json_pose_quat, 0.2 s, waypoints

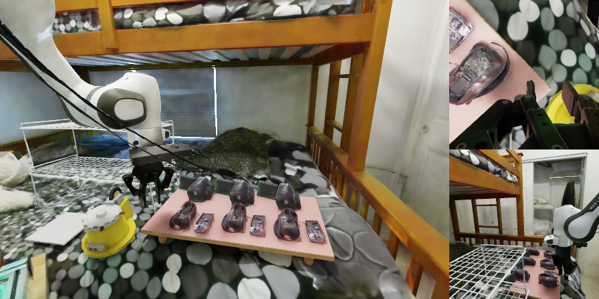R 384 111 183, -5 -2 -100, -100 7 5, 35. Camera 217 -471 509, 57 77 -30, 80 -60 -2
{"arm": {"position": [0.384, 0.111, 0.183], "rotation": [0.023, 0.683, -0.730, -0.010], "gripper": 0.035}}

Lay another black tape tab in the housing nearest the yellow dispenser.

{"arm": {"position": [0.292, 0.154, 0.173], "rotation": [0.013, 0.663, -0.748, -0.009], "gripper": 0.034}}
